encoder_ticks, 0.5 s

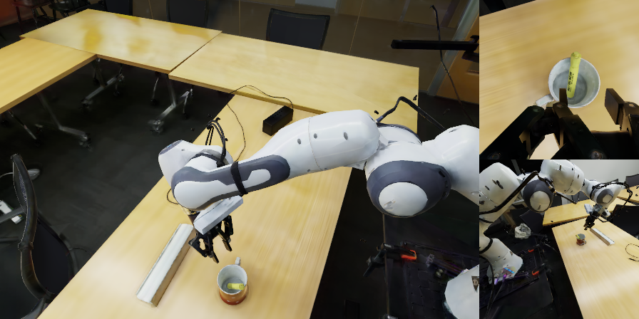R joints -8 66 12 -53 3 92 26, 665 49 199, -43 25 -87, 48 87 2, 45. Camera 488 425 976, 21 -68 -70, -96 -28 -2
1961,2801,2184,1446,2086,3096,2344,45

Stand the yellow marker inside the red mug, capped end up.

1962,2803,2184,1450,2088,3089,2360,45
